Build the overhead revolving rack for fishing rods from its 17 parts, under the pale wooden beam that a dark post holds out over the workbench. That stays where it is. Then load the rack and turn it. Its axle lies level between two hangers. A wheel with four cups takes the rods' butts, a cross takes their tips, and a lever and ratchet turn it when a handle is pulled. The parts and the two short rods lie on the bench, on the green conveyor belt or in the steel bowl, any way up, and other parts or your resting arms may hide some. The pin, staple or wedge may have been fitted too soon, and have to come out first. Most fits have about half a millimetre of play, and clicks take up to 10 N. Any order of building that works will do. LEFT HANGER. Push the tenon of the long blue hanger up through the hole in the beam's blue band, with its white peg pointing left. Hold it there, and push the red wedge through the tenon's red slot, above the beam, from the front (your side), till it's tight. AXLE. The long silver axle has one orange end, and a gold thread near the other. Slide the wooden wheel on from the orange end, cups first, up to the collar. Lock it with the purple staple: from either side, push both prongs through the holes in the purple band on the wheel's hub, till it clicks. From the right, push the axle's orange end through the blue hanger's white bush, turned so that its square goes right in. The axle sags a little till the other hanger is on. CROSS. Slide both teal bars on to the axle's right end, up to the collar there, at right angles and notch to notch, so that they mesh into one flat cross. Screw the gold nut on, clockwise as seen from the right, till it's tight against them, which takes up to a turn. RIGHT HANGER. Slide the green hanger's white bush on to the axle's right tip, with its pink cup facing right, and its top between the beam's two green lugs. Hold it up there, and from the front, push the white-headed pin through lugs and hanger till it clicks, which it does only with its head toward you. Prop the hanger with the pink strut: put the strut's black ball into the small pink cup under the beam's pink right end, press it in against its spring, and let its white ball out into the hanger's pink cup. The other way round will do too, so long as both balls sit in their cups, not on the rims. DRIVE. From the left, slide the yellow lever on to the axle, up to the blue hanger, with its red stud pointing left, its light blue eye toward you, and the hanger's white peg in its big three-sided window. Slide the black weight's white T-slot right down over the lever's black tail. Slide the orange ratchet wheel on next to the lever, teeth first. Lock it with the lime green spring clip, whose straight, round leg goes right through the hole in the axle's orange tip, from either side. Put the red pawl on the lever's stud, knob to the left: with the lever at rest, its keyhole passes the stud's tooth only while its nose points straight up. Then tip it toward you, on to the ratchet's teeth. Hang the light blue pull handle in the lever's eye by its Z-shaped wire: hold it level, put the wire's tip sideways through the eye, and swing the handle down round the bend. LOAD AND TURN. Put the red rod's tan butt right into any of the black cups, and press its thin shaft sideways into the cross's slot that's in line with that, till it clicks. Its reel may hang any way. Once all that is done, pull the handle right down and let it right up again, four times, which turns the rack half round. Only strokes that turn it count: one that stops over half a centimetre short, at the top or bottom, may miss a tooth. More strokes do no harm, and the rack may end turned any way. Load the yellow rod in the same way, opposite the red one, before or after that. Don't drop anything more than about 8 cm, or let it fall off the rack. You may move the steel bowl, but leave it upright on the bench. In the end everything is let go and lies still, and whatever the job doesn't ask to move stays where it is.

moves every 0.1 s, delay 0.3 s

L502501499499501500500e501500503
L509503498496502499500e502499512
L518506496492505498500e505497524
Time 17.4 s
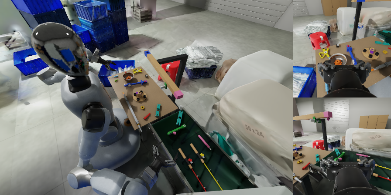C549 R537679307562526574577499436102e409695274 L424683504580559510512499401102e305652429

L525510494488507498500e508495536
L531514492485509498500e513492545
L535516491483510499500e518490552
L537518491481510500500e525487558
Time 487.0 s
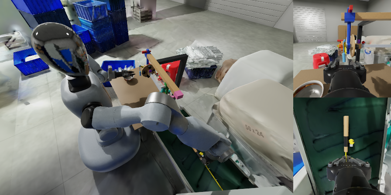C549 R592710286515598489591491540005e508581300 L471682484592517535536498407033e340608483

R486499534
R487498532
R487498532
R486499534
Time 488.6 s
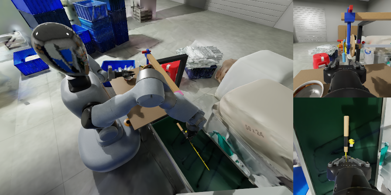C549 R576710323515598490591490540005e503570314 L471682484592517535536498407033e340608483

R498503505
R499502503500499500515
R500501502500499500515
R499500502500500500512
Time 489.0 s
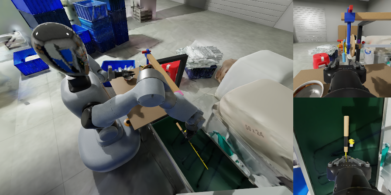C549 R575711324515598489591491540005e503570315 L471682484592517535536498407033e340608483

hold
hold
hold
hold
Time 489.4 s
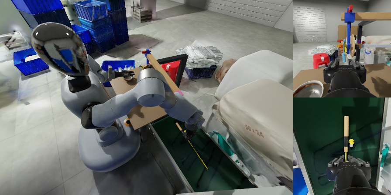C549 R575712324515598490591491541018e503571315 L471682484592517535536498407033e340608483

R500500501506499503500
R500500501512498506500
R503499496515500506500
R504499495515500506500
R503499495514500506500
R503499496514500506500
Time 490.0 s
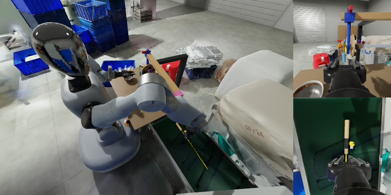C549 R574712327509600501590491542018e504573309 L471682484592517535536498407033e340608483

R502500498515499506500
R503500497515499506500
R503501497515500507500
R503501497514500506500
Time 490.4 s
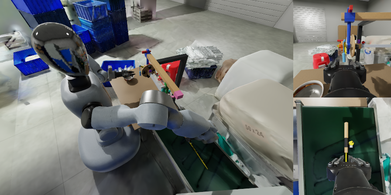C549 R574711326499598522590491542018e505579297 L471682484592517535536498407033e340608483

R503502496508500503500
R502502497e501510491
Re499504495
hold
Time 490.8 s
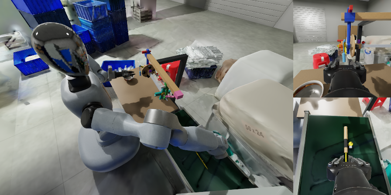C549 R574711326491591541591491541018e507588288 L471682484592517535536498407033e340608483

R500500498
R500500497
R500500498
hold
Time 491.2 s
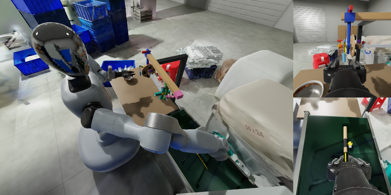C549 R574711326490590542591490541018e508590286 L471682484592517535536498407033e340608483

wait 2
R501501499
R502502498500500499500
R501502498500500499481
R500501500500500500481e498503494
R499500500500500500490e498503495
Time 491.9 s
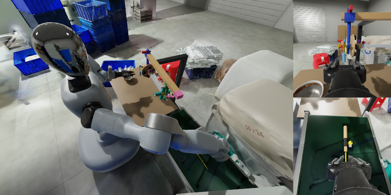C549 R575711326491590542591491541018e508591285 L471682484592517535536498407033e340608483

hold
hold
hold
R500498501
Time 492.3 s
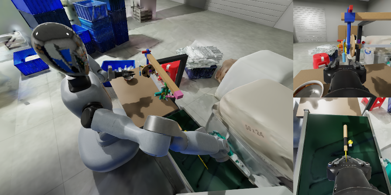C549 R575711325491590542591490541005e507591284 L471682484592517535536498407033e340608483

R500495501
R500493501
R500493500e496501491
R495481506e489493488
R490467514
R489459519
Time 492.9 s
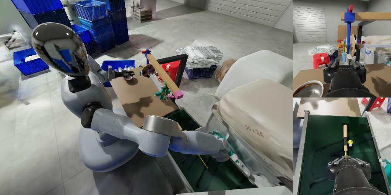C549 R575710325491591541591490541005e506590283 L471682484592517535536498407033e340608483

R488460518
R493475511
R498491504
hold
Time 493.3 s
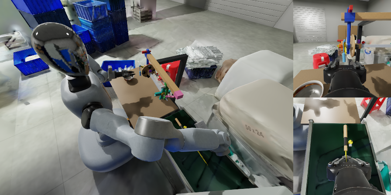C549 R571698329491590542591490540005e501585280 L471682484592517535536498407033e340608483

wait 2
R488498510499500498495
R478495520498501496495
R473492526497500495495
R472492525497500495495
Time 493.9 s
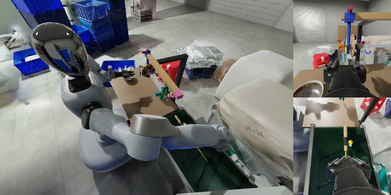C549 R570694331491590542591490541005e499582280 L471682484592517535536498407033e340608483

R470494524497500496495
R469494524496500496495
R480495515498499498495
R480495515498499498495
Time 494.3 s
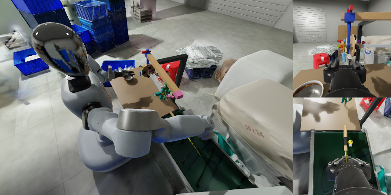C549 R560692341499592538591485539005e491574280 L471682484592517535536498407033e340608483

R477496519497501496495
R470494526497500496495
R480496517
R481496517498499497495
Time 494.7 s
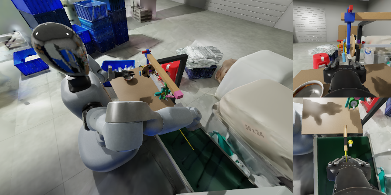C549 R551691347503594534591483538005e486568282 L471682484592517535536498407033e340608483

R478496521497501496495
R470494527497500496495
R481496517499499497495
R482497518499499497495
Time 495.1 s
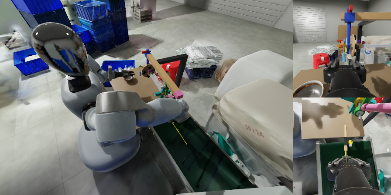C549 R543690355508595530590480538005e482563285 L471682484592517535536498407033e340608483

R479496522498501496495
R472495528497499496495
R482497518498499498495
R483498518499499498495
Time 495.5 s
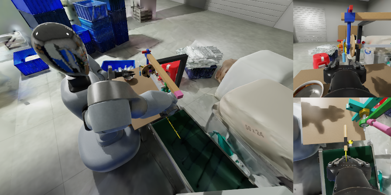C549 R535689362513595528590477537005e478559288 L471682484592517535536498407033e340608483

R480498523499501496495
R473497529499499496495
R481499518
R483499518499499498495
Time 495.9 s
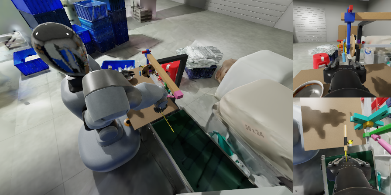C549 R527687371517595526590474536005e477555294 L471682484592517535536498407033e340608483

R481498524e494489528
R475498530499499498495e491487534
R486499518
R485500519501498499495
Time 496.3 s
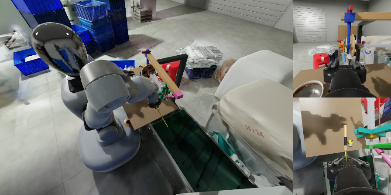C549 R519686379521595525589472535005e476553300 L471682484592517535536498407033e340608483

R483500527
R479500532502498500495e500496526
R487500521
R491500522503498500495
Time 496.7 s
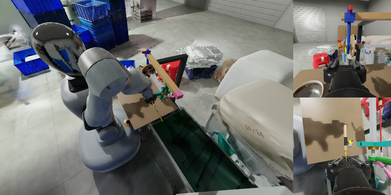C549 R512686389522594525589470535005e474550309 L471682484592517535536498407033e340608483

R489501530505499501495
R486502537506498502495
R491502523504498501495e515507506
R493502524506500500495e517509503
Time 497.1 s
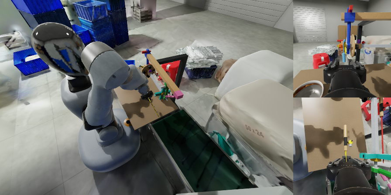C549 R507686398521593529588469535005e475549316 L471682484592517535536498407033e340608483

R492501532509501500495
R488502538511501500495
R492502523506500500495
R497491525506501495495e511507507
